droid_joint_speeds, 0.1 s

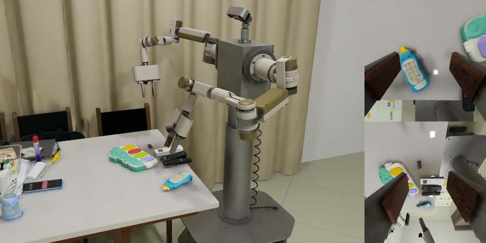R joints 9 24 -113 -71 -82 -42, 414 -345 276, -1 32 -95, -100 0 1, 50. L joints 7 59 -109 123 -83 100, 459 182 171, 43 0 -90, 0 -100 0, 67. Camera 944 1679 871, -32 -88 -34, -94 34 0

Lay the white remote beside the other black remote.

done
